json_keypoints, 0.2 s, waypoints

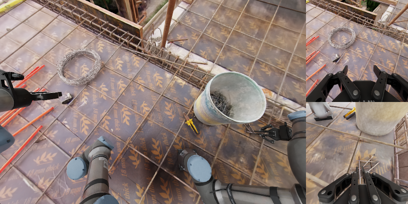R 185 -868 49, 12 54 -83, 98 -22 0, 15. L 376 397 426, 48 -1 -88, -3 -100 0, 87. Camera 178 -109 886, 30 2 -95, -1 -100 -3
{"right": {"points": [170.4, -932.2, 148.7, 167.8, -863.9, 48.5, 201.9, -871.6, 48.5]}, "left": {"points": [318.2, 398.7, 530.8, 374.1, 343.7, 425.3, 377.7, 450.6, 425.8]}}

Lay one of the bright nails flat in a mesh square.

{"right": {"points": [170.4, -930.2, 150.7, 168.0, -861.9, 50.5, 202.1, -869.7, 50.5]}, "left": {"points": [318.2, 398.7, 530.8, 374.1, 343.4, 425.4, 377.7, 450.9, 425.8]}}
